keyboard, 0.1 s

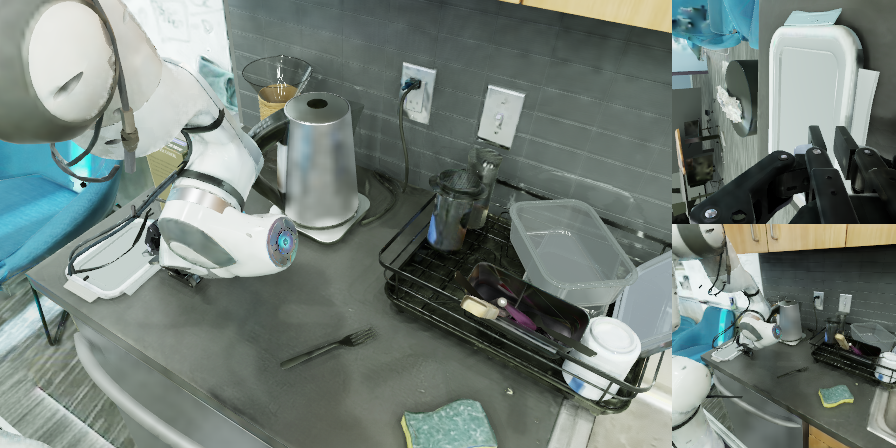R -322 662 669, -73 51 45, 44 86 -25, 16. Camera 695, 0 66 75, 100 0 0

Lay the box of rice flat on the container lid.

> a2 r13 w1 q5 l4
